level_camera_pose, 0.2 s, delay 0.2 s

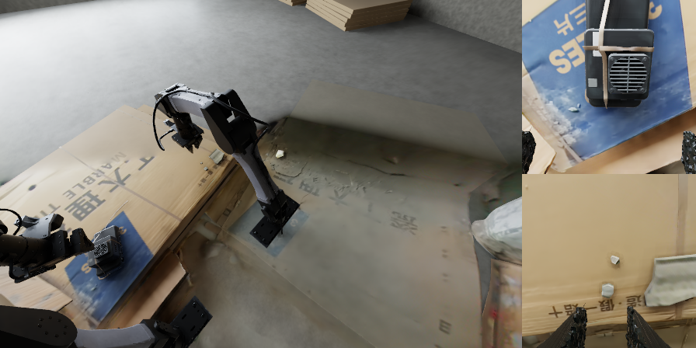R -279 586 516, -7 100 5, 63 1 78, 27. L -514 545 98, -6 99 11, 87 -1 50, 94. Camera 795, 0 83 55, 100 0 0
R430647379493600505563501578027 L371636274494599511587499550094

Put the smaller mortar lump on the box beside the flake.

R434644377493600505563501578028 L371636275495599511587499550094
